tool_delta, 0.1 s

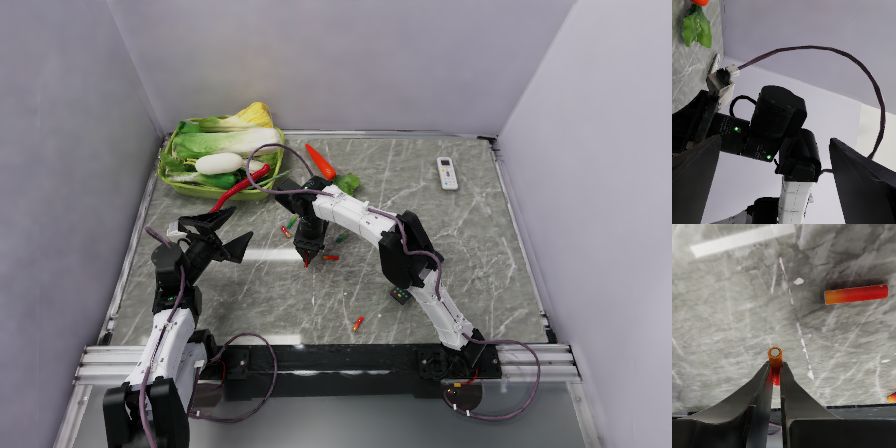R -53 901 451, -3 100 2, 98 3 -21, 9. L -214 745 458, 41 7 91, -27 -94 20, 89. Camera 953, 2 85 52, 100 -2 0

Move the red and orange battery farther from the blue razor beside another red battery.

R514499493497499513491 L500500500500500500499
